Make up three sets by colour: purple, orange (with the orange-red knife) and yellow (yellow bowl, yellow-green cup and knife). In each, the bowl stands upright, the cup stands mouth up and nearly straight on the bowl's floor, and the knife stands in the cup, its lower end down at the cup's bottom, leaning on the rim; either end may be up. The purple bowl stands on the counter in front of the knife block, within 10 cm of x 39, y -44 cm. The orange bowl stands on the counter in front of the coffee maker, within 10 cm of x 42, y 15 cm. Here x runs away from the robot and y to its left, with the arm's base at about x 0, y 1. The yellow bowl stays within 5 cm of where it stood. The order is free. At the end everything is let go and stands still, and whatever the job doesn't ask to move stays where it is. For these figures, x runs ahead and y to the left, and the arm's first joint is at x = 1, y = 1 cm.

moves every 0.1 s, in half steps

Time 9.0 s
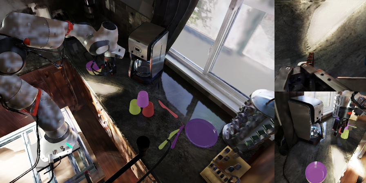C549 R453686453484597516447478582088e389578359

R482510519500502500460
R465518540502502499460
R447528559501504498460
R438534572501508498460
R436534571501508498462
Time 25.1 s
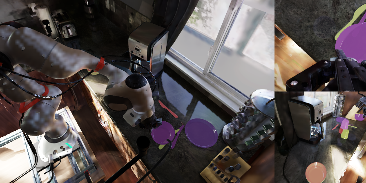C549 R518688345520598500597480490002e396578359

R543552429495530497499
R536542441495524497499
R538546440495524497499
R542548437495526497499
R543554429495530497499
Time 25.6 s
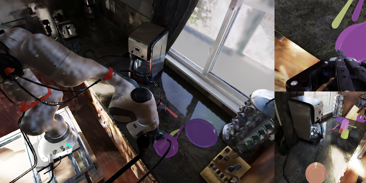C549 R522696334519598496595480474002e405579357

R539544442493524498499
R540548440493524498499
R542550437495526497499
R542550437495526497499
R540550438495524497499
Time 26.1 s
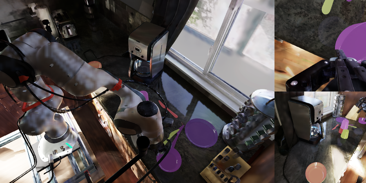C549 R526705323518598493589481459002e416582355

R537546445495522497499
R536540455495518497499
R531536467495512497499
R527532476495508497499
R523528484495506497499
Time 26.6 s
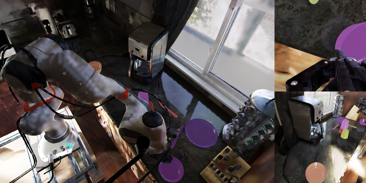C549 R529712316517598491585481452002e424585352

R520520489495506497499
R516518492495504497499
R515518494495502495499
R515518496495502495499
R514520496495500497499
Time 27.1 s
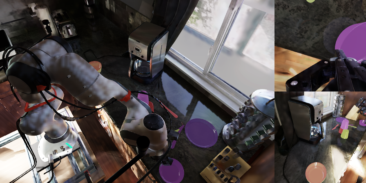C549 R530715315517598490585481450002e426586352

R512520497
R512516497
R512510499495500495499
R514506498495500495499
R512504499495500495499
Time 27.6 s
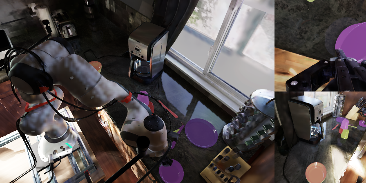C549 R530717315517598490585481450002e428587352

R510502499
R510502499
R508504500
R505504503
R501504504
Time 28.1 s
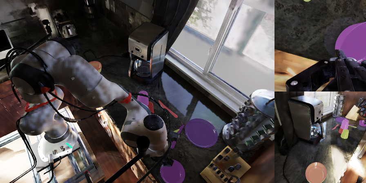C549 R531717314518598488584478451002e428587352

R501502504
hold
hold
hold
hold
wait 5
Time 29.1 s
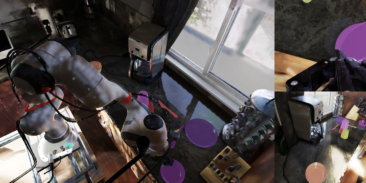C549 R531717315518598488584478451002e429587352

R498498501502500499526
R498496501502500499526
R498496501502500499522
R498496501502500499513
R498496501
